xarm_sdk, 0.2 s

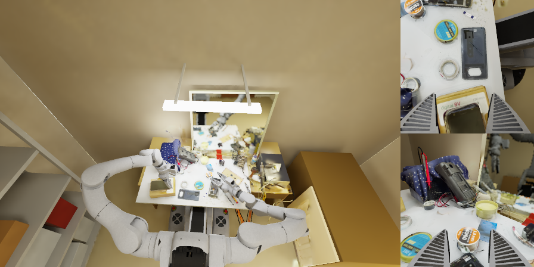R 530 -122 79, 67 66 -34, 70 -71 -1, 67. L 441 189 152, -2 -23 -97, -100 10 0, 87. Camera -96 -50 1313, 65 4 -76, 5 -100 -1
right.set_servo_cartesian([529.6, -121.8, 78.8, -178.8, -70.0, 43.3])
right.set_gripper_position(473)
left.set_servo_cartesian([440.8, 189.3, 151.6, -179.8, -13.4, -95.7])
left.set_gripper_position(616)

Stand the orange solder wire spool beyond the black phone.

finish()
